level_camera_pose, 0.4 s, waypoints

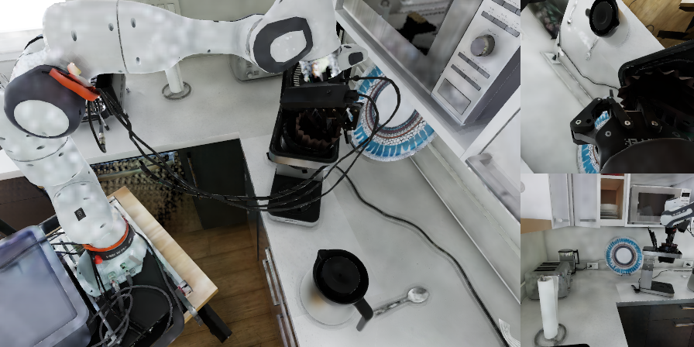R 195 510 511, 35 91 -22, -77 42 49, 40. Camera 873, 0 79 62, 100 0 0
R549627378535591478423542549040

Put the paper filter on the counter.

R549627377535591477424542549040
